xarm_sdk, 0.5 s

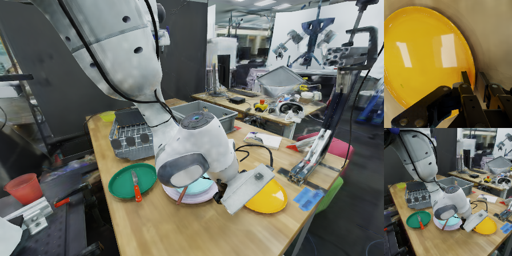R 607 -228 18, 41 -8 -91, -89 15 -42, 17. Camera 293 -439 447, 51 75 -43, 81 -58 -5
arm.set_servo_cartesian([607.2, -228.2, 17.7, -155.1, -0.4, -99.7])
arm.set_gripper_position(161)

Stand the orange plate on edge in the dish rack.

arm.set_servo_cartesian([606.3, -228.0, 15.5, -155.0, -0.4, -99.7])
arm.set_gripper_position(0)
